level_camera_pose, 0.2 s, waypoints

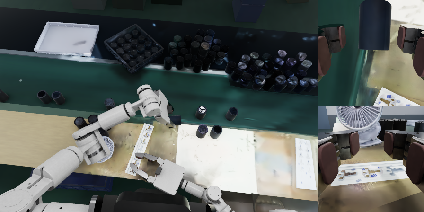R -124 1215 322, -89 6 44, 45 4 89, 52. L 95 1220 584, 34 93 15, 6 14 -99, 102. Camera 1278, 1 88 48, 100 -1 0
R469804330411506544545504589052 L524805396534593515506514401102

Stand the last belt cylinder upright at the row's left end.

R469804330411506544545504589055 L526811396534593514505514401101
